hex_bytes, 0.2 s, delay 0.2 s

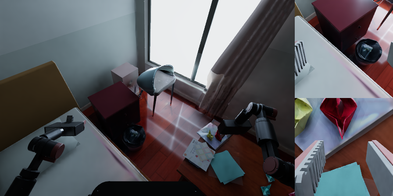R 485 794 428, 0 100 4, 100 0 -1, 34. L -391 666 444, 1 66 75, 100 -2 1, 70. Base. Camera 881, 0 72 69, 100 0 0

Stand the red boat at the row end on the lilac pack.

7647E0663800800800817800800800800800800000800800800
